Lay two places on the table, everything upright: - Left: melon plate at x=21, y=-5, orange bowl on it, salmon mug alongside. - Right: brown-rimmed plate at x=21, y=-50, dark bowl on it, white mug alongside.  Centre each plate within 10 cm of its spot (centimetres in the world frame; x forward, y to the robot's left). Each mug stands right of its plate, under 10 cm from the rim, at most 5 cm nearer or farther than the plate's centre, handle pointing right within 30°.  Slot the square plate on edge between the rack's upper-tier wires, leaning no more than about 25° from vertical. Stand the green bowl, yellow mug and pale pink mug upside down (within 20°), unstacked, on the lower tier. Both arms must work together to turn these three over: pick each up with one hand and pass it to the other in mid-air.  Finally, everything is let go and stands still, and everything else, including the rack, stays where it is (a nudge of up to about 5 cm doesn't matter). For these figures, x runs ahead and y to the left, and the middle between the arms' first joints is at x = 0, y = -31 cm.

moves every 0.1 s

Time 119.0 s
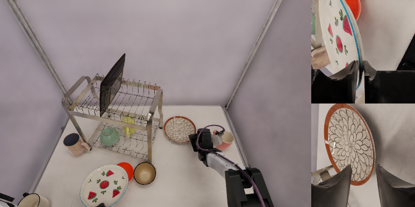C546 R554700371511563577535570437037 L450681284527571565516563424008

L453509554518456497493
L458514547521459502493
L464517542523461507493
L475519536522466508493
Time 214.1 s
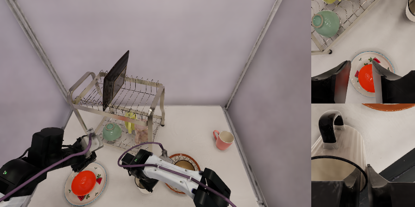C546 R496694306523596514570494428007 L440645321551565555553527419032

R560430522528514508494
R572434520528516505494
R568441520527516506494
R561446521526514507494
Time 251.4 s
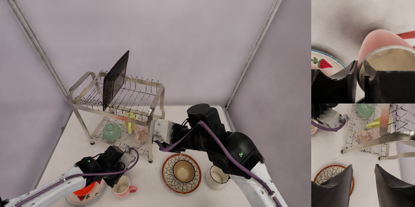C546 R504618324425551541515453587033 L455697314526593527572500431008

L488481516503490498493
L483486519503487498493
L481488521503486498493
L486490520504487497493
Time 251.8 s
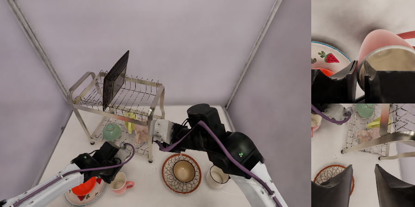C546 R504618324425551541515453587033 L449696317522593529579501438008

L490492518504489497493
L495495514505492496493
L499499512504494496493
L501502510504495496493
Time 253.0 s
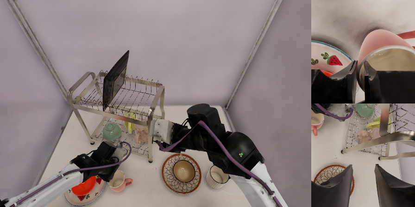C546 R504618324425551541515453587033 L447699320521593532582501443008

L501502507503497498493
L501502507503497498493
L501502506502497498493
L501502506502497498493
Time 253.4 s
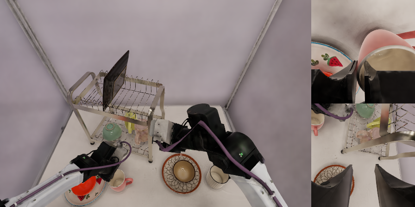C546 R504618324425551541515453587033 L447699320521592532582501443008

L500502505502497498493
L500502504501498499493
L499501502
hold
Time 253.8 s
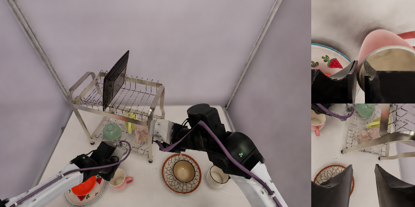C546 R504618324425551541515453587033 L447699321522592534584501445008

hold
hold
L500501500500500500526
L500501500500500500526
L500501500500500500523
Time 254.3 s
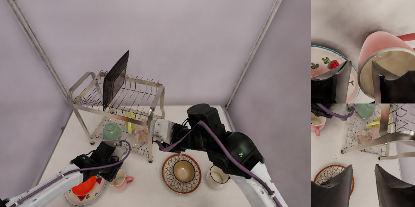C546 R504618324425551541515453587033 L448700322522591535584500445031

L499500498
L498500497
L498500497
L498500497
L492503488495500504500
L487506480491500506500
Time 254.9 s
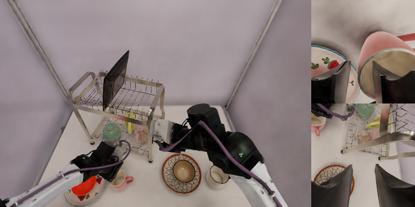C546 R504618324425551541515453587033 L447700322522591535584500446032

L486496479491500506500
L488486481492500506500
L492472487494501504500
L496460493497501502500
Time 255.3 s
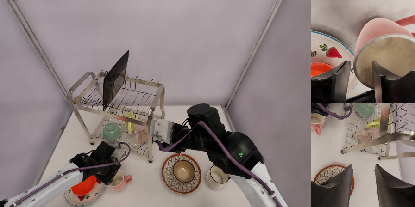C546 R504618324425551541515453587033 L444698317517595527584500446032

L499453495499504499500
L498452494499506498500
L483455490499506497500
L470458487499506497500
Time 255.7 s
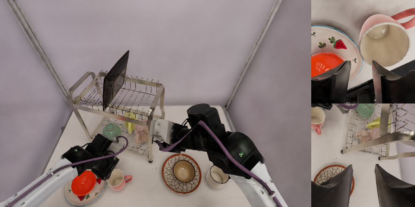C546 R504618324425551541515453587033 L442686318518594527583500445032

L458462491501504496500
L456462496504502496500
L466467502506502496500
L477472505507503497500
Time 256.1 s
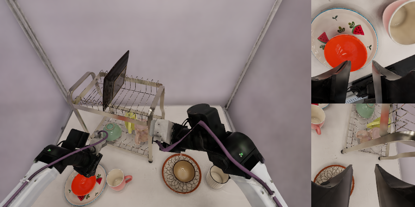C546 R504618324425551541515453587033 L429678318518593531587500450032

L491480502505506498500
L499486499504506498500
L504488498503506498500
L505489498502505497500
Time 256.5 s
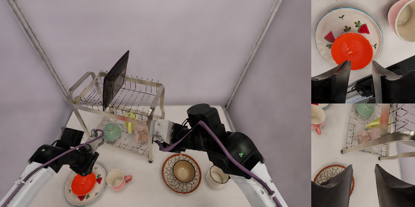C546 R504618324425551541515453587033 L426676319519592533586501449032

L505489498502504497500
L505489498502504497500
L504490499502503498500
L502493499502502498500
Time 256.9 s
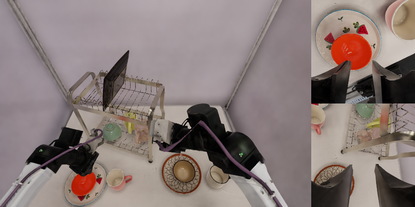C546 R504618324425551541515453587033 L426674319521592534584500446032

L501497499
hold
hold
hold
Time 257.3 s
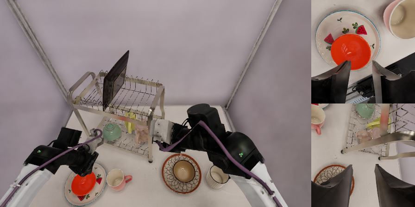C546 R504618324425551541515453587033 L427673319523591534584500445032

hold
hold
hold
hold
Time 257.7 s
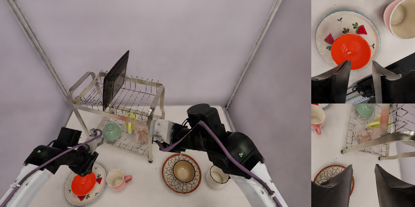C546 R504618324425551541515453587033 L427673319523591535584500445032

hold
hold
hold
hold
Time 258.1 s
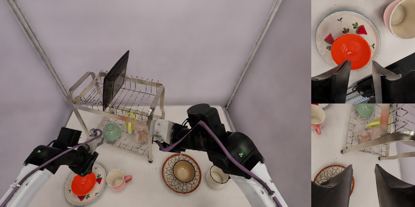C546 R504618324425551541515453587033 L427673319522591535584500446032

hold
hold
hold
hold
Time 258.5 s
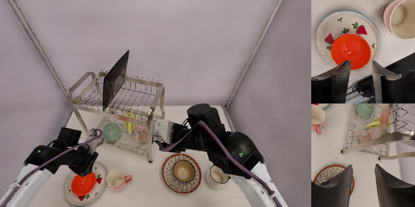C546 R504618324425551541515453587033 L427673319522591535584500446032

done
